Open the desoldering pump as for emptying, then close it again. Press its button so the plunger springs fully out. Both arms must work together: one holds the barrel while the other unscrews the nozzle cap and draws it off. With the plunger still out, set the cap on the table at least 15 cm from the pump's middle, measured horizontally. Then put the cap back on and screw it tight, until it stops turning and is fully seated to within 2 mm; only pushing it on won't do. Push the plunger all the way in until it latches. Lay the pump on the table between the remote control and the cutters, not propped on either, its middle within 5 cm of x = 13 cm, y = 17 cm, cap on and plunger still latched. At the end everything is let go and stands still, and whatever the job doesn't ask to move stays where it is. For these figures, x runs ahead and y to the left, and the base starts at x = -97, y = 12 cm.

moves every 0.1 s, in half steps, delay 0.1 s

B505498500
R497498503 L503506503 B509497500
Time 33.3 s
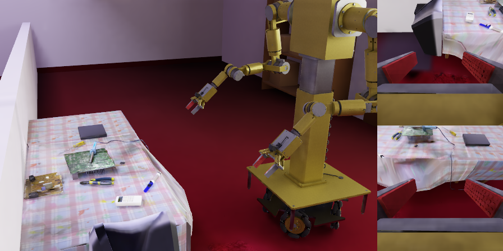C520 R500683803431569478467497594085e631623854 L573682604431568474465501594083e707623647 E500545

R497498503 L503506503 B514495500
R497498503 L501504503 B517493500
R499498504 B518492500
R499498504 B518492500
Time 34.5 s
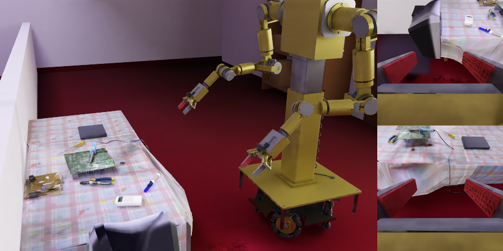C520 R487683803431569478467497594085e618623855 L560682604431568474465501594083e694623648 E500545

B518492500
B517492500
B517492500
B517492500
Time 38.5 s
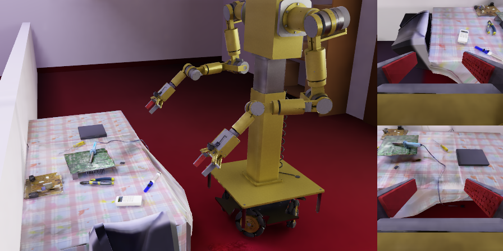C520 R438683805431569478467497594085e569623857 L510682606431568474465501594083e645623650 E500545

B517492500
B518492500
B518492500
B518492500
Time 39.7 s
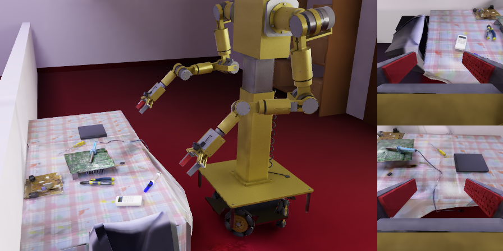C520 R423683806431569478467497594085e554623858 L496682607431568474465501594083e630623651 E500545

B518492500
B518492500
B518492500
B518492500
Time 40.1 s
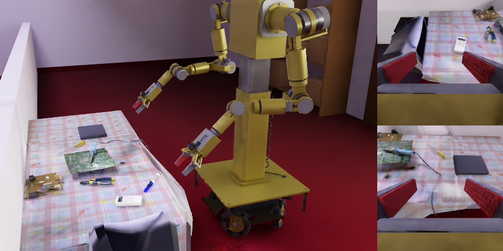C520 R418683806431569478467497594085e549623858 L491682607431568474465501594083e625623651 E500545

B517492500
B517492500
B517492500
B518492500
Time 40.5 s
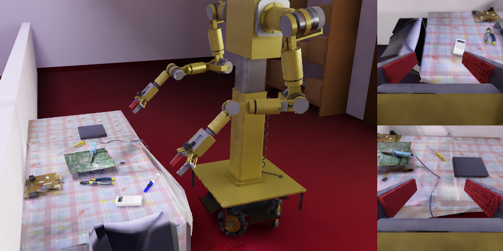C520 R413683807431569478467497594085e544623858 L486682607431568474465501594083e620623651 E500545

B518492500
B518492500
B518492500
B517493500
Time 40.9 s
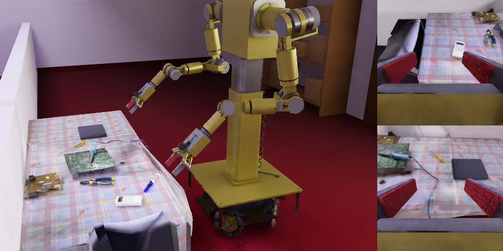C520 R408683807431569478467497594085e539623858 L481682608431568474465501594083e615623651 E500545

B517493500
B517492500
B518492500
B518492500
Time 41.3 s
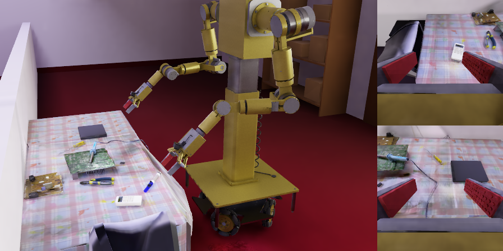C520 R404683807431569478467497594085e534623858 L476682608431568474465501594083e610623651 E500545

B518492500
B518492500
B518492500
B518492500
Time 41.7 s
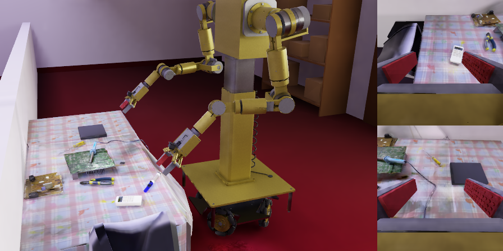C520 R399683807431569478467497594085e529623859 L471682608431568474465501594083e605623652 E500545

B513494500
B508496500
hold
hold
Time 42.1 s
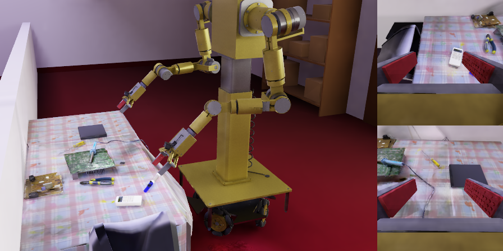C520 R395683807431569478467497594085e525623859 L467682608431568474465501594083e601623652 E500545

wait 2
L499502502e498500499
L497510509497506497500e492500499
L490520522496512492500e483500500
L483526534496516488500e473500499
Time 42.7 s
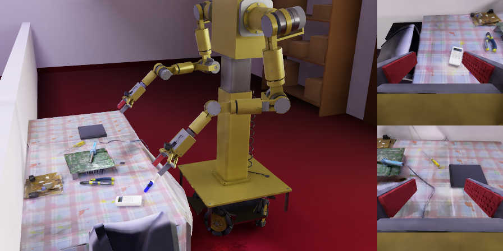C520 R395683807431569478467497594085e525623859 L467684609432569475468503595083e600623652 E500545

L477532545493522485500e465500498
L474536554491526484500e458500499
L471538562489532483500e453498500
L471540568488538481500e447496500
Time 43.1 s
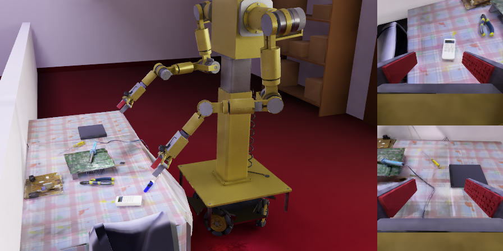C520 R395683807431569478467497594085e525623859 L462692620437576482487512598083e592622652 E500545

L473540575489540479500e441494500
L473538580487546478500e437490498
L475534580485550477500e432486499
L478528579485552477500e430484500
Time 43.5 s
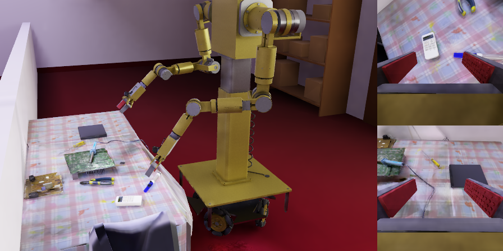C520 R395683807431569478466497594085e525623859 L457701636447584494522521595083e580621651 E500545

L482524579484556479500e432480501
L488520574484558479500e432478501
L494516568484560479500e432474501
L495508560485560482500e434470501
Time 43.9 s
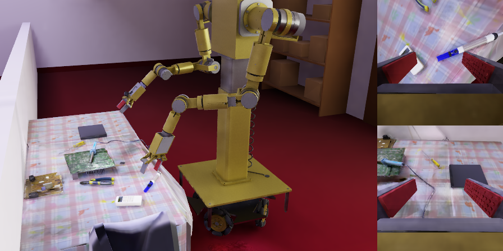C520 R395683807431569478466497594085e525623859 L455707652461592503564525573083e566616652 E500545

L501502549485558482500e435468502
L506498541485558482500e437466503
L507494532485556482500e439464503
L510492525487552483500e444464503
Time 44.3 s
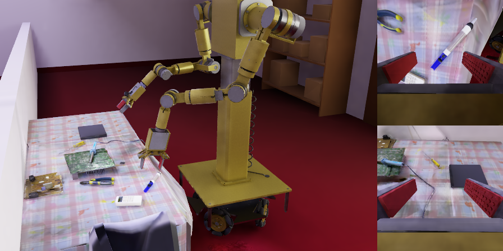C520 R395683807431569478466497594085e525623859 L457708663477597506592519534083e552610652 E500545

L511488517488550485500e450464503
L512486509490546486500e456466503
L512484502492542486500e460468505
L509482499491536488500e466470505
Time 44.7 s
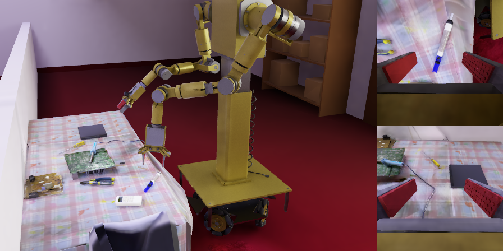C520 R395683807431569478467497594085e525623859 L460706666491600504600509497083e542603653 E500545

L510486497493528491500e471474504
L508488496495522492500e478480503
L506490496496516492500e482482504
L501492498499510497500e490490503
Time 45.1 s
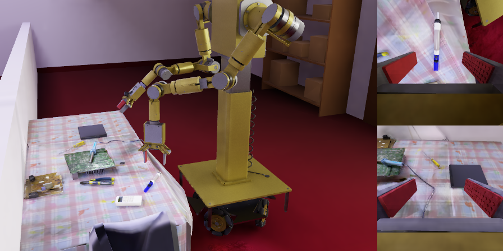C520 R395683807431569478467497594085e525623859 L462703666499600501597501476083e537598653 E500545

Le498498499
hold
hold
hold
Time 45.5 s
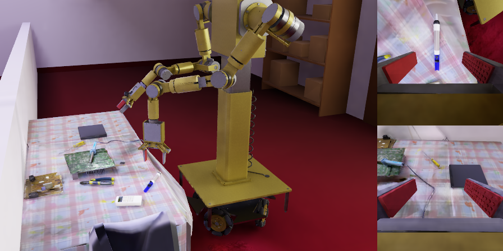C520 R395682807431569478467497594085e525623858 L462702666499600501596501473083e536597654 E500545

hold
R500500500481518493467 L496512494500500500460
R500502500464536489467 L493522489500500500460
R501500498458542487474e513502471 L494524487498500499460
R501500498470530489494e503500491 L495516492498500499460
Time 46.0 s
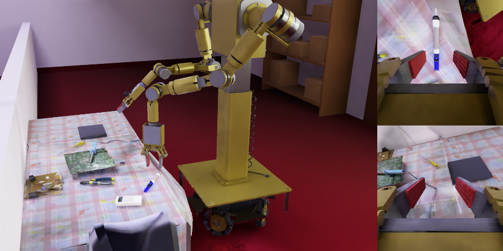C520 R395683808432569478484515598051e528623853 L462706664499600500596501473045e534595654 E500545

R500500500472528490508 L495516492500502500466e475472497
R500500500462538488500 L491522490500502500479e470462502
R499500497458542487500 L491522484
R500500500469532491500e504500484 L493514489
